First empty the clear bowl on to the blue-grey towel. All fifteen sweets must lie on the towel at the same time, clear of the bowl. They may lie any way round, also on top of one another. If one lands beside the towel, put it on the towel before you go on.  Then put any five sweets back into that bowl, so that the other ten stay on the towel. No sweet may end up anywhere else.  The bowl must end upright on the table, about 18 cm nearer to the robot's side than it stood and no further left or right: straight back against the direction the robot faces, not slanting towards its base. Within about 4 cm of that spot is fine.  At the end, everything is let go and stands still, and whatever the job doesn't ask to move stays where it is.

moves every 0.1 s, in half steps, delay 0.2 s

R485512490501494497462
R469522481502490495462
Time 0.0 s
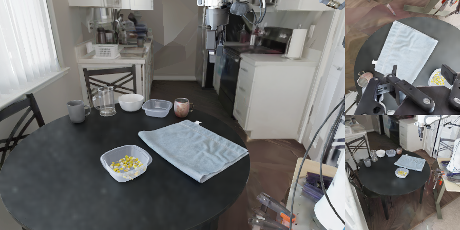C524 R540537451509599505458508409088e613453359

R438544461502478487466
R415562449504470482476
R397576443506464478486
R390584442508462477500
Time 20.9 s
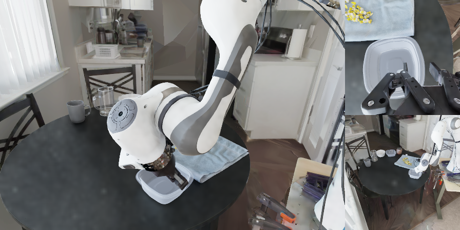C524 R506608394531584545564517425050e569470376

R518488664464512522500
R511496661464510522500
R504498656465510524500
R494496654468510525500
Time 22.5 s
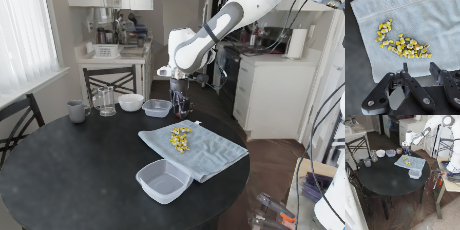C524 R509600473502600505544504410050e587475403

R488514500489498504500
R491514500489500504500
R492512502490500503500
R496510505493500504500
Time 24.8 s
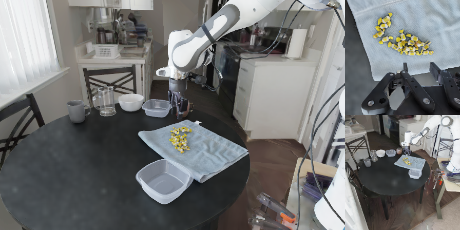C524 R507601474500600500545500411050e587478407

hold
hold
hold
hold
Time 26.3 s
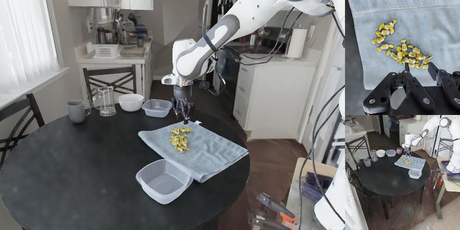C524 R514612479503600499561498421044e587483411

R485524536503488505500
R483516528504490503500
R484514525504492503500
R486514524502492503500
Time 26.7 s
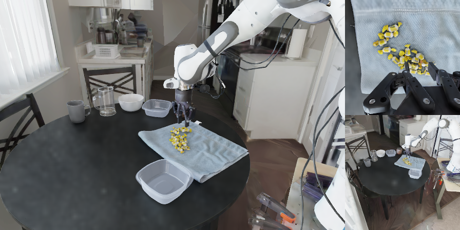C524 R515615482502600499564498424044e588486414

R485516522502492503500
R486516517502494503500
R488512511
R492508507
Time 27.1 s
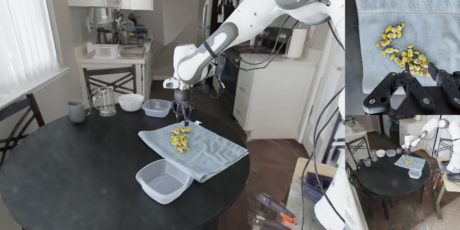C524 R514616484502600500566499425044e587488415

R497500504
R501496502
R502494499
R503496496
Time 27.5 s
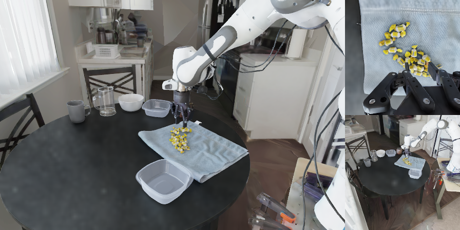C524 R513617485500600500567500426044e587490417

R503498496
R503498496
R504498495
R504498495
R504498495
R504498495
R504498495
R504498495
R503498498
R503496498
R503496498
R503496501
hold
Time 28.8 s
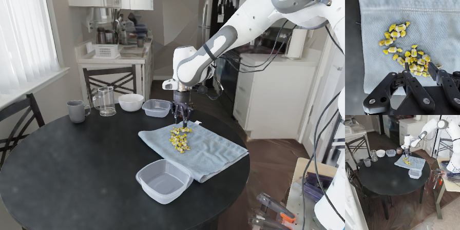C524 R513617484500600500567500426044e588489417

hold
hold
hold
hold
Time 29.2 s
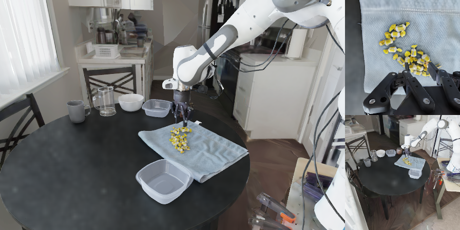C524 R513617484500600500567500426044e588489416

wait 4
R509520509500502500494
R519538517500504500494
R525556525
R525572529
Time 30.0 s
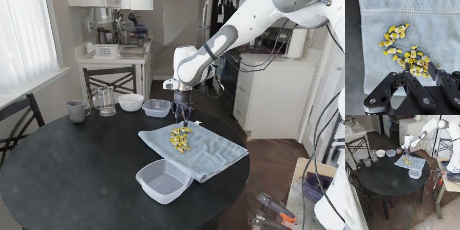C524 R515618485501600501567500425038e588490417

R513574523
R502568517
R492558514
R485548515
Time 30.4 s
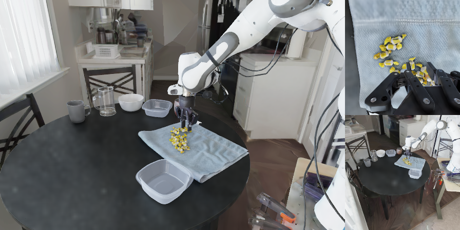C524 R520626487502600501565499424038e588492419

R484542516
R484540516
R485532515
R485526515
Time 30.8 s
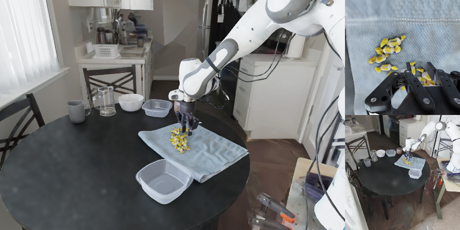C524 R520631487501600500566499425038e588496421

R485520515
R485516515
R485514515
R487514514
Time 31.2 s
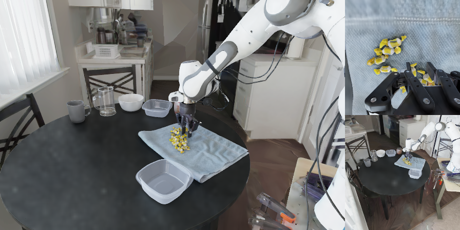C524 R520632487501600500566500425038e588497421

R490514510
R492512507
R497508504
hold
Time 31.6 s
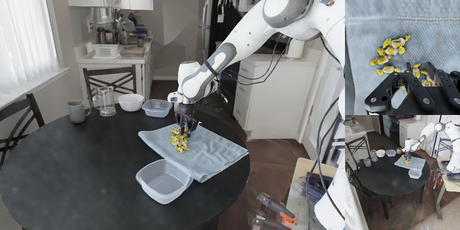C524 R518634489500600501566500425038e587499422

hold
R503494498
R503494496
R503496496
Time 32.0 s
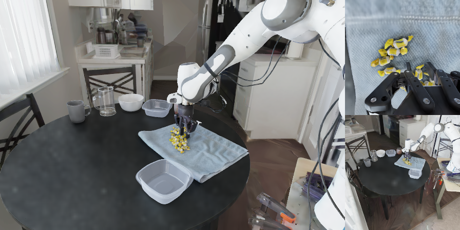C524 R518635490500600501566501425038e587500423

R504496495
R504496495
R503496496
R503496496
R503496496
R501494497
R502494499
R502496499
R501496497
hold
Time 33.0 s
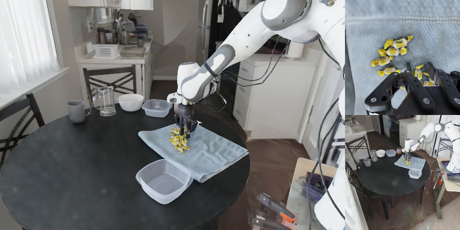C524 R518634489501600500566500425038e587500422

hold
R501500497
R503500496
R501500497498502501462
R501500497498502501462
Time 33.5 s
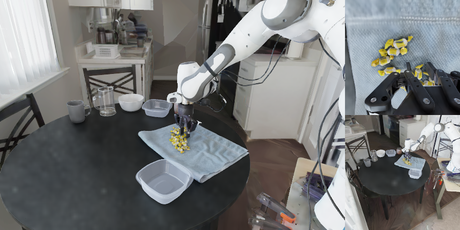C524 R518634490501600500566500425038e587500422

R501500497498502501466
R501500497498502501476
R501500497498502501486
R501500497498502501488
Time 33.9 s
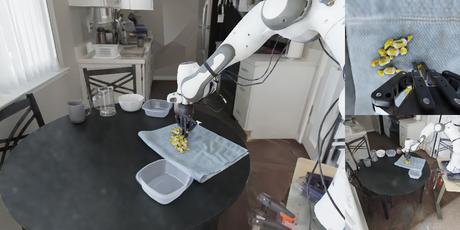C524 R518634489501600500566500425012e587500422

R501500497498502501488
R499500498498502501488
hold
hold
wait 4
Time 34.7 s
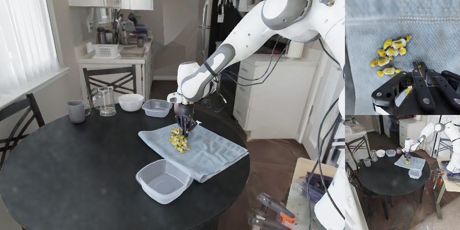C524 R518634489501600500565499424012e587499422

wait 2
R500476500
R501452497
R498410485
R498374471502502499490
R494372432502510499490
R493382396502516499490
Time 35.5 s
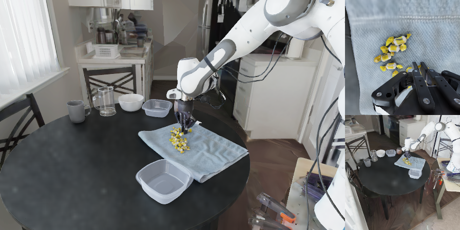C524 R516625488500600499564499423012e588494419

R492422358503524496490
R492458337503528496490
R489482332503532498490
R484492335504534500490
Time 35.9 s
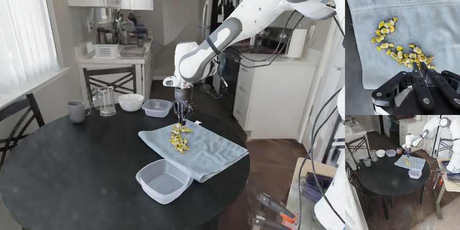C524 R513611468501600498555498416012e589480409

R482492339505534502490
R479488342507534501490
R476484344508534502490
R472482346508536502490
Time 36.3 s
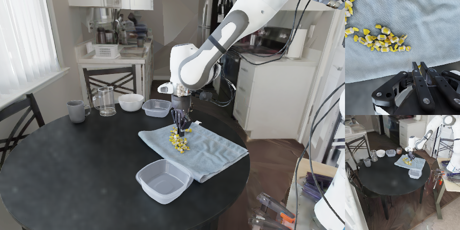C524 R510612445502600496542496409012e587472399

R470482347507536505490
R470482350507534505490
R470492354507532505490
R468504360507532505490e476480431
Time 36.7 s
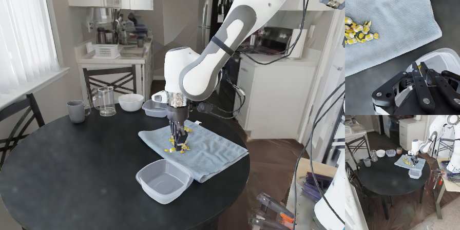C524 R506612419503600497525496403012e584467389

R471538390507526505490
R474568421506518506490
R478588460506510506490
R478604485504504507490
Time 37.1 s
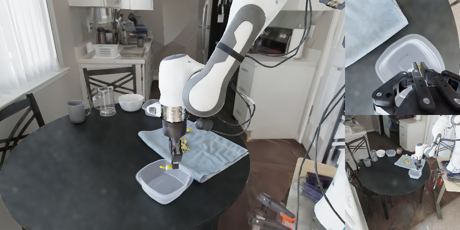C524 R504615398503600498512498401012e579466383

R475596500503502505490
R473582506501500506490
R468552508503498505490
R463528511504498507490
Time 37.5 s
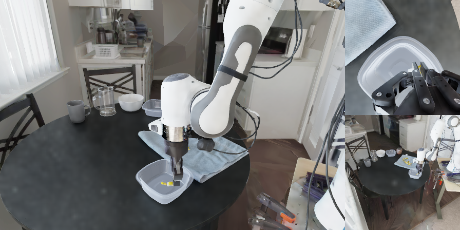C524 R506628395503600498509498400012e573471385

R463514511504496507490
R465506510504496507490
R468506508506496506490
R468506508505496504490
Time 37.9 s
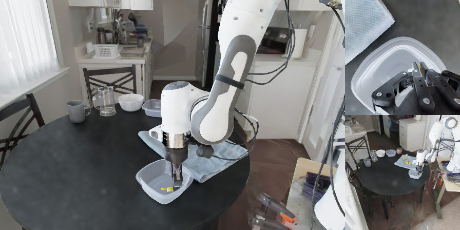C524 R505631395503600498508498400012e570474386

R473508506
R481508503
R490508503
R498504501
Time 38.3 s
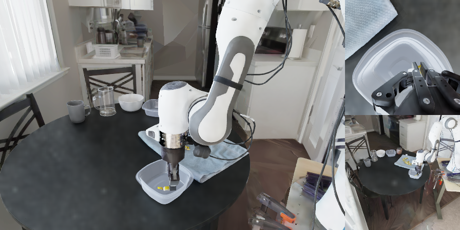C524 R502631396501600500510500400012e569474386

R501502502
hold
R502496499
R502496499
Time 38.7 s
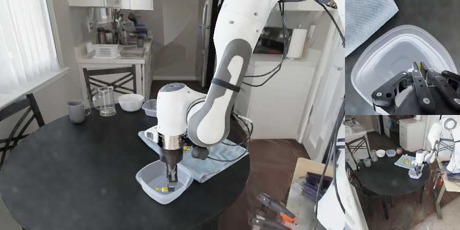C524 R501632396501600500510500400012e568475387

R502496499
R502496499
R502496499
R502496499
R502496499
R502496499
R502496499
R502496499
R502496499
R502496499
R502496499
R503498498
R503498498
R505500497
R505500497
R503498498500500500526
R503498498500500500526
R501470502500500500526
R501446506500500500515
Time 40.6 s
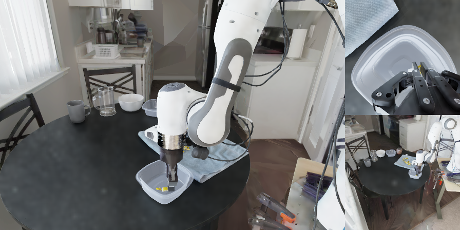C524 R501632396501600500510500401022e569474386

R505404522500502500506
R514372538499504498500
R526382584499510498500
R536404622499514498500
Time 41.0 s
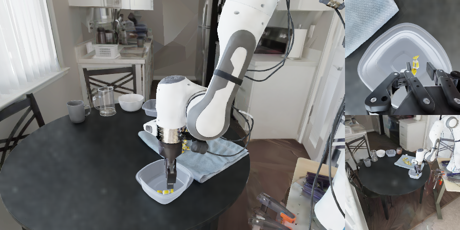C524 R500622398499600500508500400038e574470384

R541450653499518498500
R539486666495520498500
R530510671493522499500
R521520674491524500500
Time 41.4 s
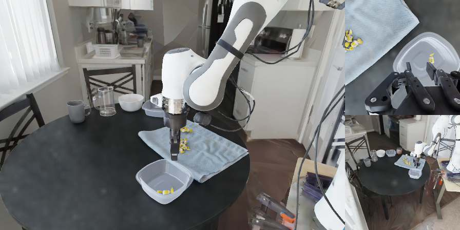C524 R506609418500600504498504400038e583465383

R512528674491524500500
R508532676491524500500
R505534678489524501500
R506536680489524501500
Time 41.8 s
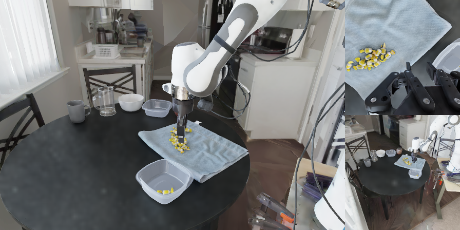C524 R512609444501600504483504402038e585468391

R505536682489524501500
R506538684489522501500
R506544684490524503500
R508548683490524503500e472614593
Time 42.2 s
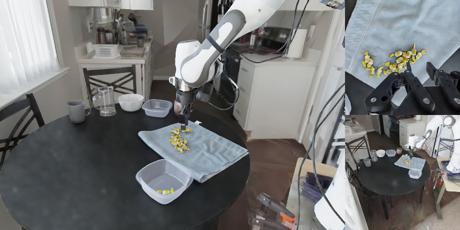C524 R516609470501600504469504405038e585476402

R505562666490524503500e469620588
R503572649492522502500
R494574613492516502500
R489572584492512502500
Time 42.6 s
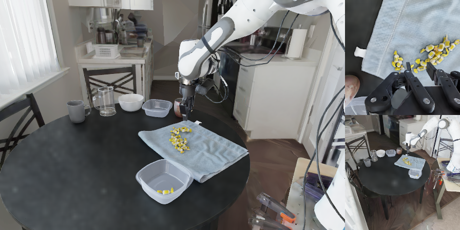C524 R520612495501600503455503411038e583486412

R487558551492508502500
R487544530494504501500
R491534516494502501500
R493528508
